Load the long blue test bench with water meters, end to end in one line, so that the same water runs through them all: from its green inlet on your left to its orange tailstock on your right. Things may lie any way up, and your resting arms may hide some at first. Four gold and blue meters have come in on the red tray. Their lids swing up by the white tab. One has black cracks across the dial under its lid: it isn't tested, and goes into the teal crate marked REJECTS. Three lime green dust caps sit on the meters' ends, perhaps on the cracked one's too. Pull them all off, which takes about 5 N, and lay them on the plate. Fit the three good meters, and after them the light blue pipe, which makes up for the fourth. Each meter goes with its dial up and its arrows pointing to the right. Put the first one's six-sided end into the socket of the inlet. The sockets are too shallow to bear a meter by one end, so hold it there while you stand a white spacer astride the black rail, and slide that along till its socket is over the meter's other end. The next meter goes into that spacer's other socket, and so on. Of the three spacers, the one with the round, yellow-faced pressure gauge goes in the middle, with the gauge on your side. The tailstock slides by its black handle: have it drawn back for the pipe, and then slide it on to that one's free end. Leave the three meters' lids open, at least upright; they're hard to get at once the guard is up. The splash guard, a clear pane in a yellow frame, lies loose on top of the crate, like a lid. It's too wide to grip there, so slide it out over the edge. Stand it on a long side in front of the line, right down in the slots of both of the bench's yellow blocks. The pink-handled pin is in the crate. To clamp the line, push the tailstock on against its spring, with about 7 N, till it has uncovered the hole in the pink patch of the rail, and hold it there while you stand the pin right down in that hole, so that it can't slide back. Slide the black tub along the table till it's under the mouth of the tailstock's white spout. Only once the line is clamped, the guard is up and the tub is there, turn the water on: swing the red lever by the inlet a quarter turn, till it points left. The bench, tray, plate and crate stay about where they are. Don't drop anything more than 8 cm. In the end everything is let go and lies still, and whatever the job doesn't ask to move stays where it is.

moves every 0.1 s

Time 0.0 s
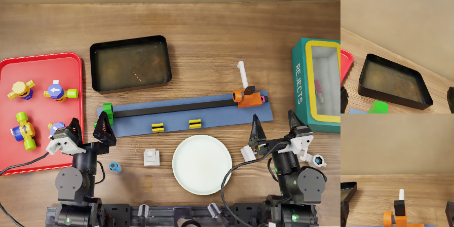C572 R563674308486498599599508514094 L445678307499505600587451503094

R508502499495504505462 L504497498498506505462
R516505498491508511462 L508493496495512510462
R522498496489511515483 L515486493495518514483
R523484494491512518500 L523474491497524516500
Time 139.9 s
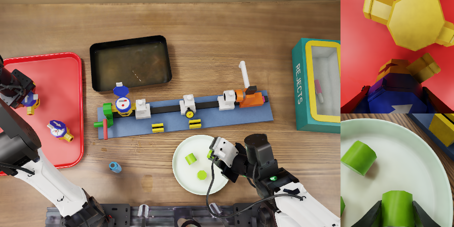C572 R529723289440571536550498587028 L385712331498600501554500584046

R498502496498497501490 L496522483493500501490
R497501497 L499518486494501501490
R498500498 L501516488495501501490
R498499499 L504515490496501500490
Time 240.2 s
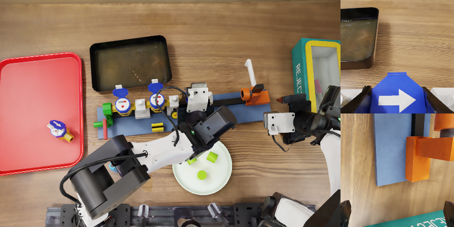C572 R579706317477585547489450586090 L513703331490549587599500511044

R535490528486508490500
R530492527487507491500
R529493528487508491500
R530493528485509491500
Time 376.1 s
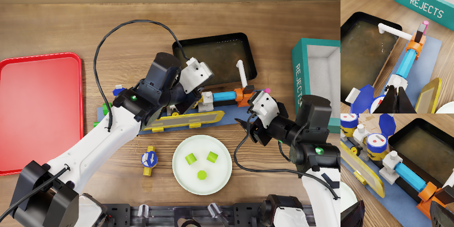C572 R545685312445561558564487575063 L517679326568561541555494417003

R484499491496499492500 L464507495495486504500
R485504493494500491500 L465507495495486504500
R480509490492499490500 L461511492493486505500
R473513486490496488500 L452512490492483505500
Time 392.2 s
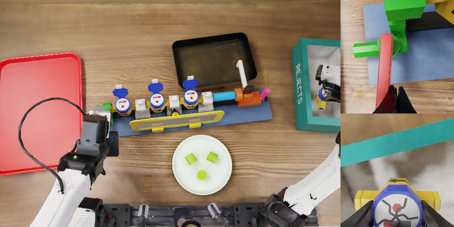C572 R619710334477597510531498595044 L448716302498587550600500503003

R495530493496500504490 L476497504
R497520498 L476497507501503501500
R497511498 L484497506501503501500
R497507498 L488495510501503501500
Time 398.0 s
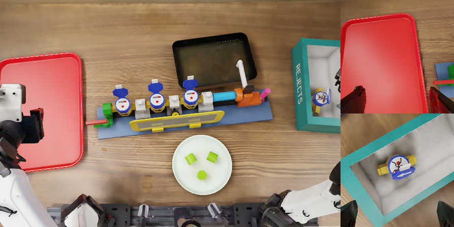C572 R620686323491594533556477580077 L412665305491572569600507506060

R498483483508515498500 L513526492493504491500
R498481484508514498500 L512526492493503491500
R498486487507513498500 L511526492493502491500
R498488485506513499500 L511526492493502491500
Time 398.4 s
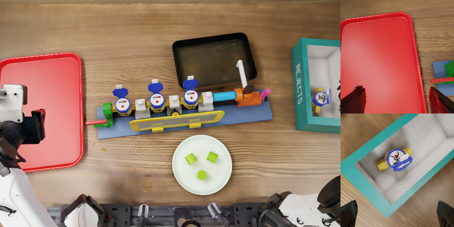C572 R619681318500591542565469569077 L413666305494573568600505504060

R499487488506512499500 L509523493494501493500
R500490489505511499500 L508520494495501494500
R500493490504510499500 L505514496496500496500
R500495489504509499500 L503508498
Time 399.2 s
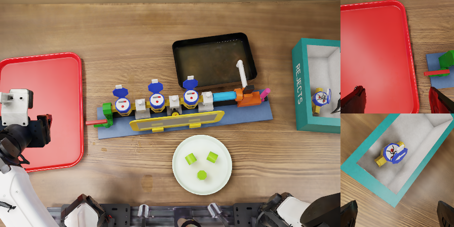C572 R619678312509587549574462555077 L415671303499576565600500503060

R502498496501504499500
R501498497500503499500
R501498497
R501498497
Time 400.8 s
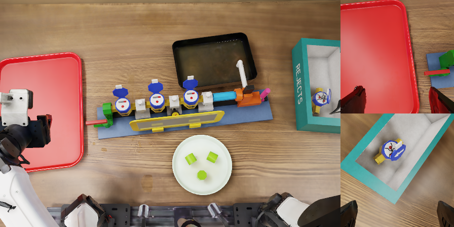C572 R619677312511587549576461552077 L415671303498577564600500503060

hold
hold
hold
hold
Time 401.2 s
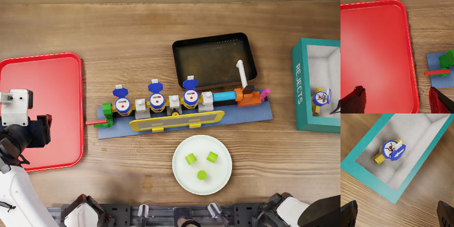C572 R619677312511587549576461552077 L415671303498577564600500503060

done
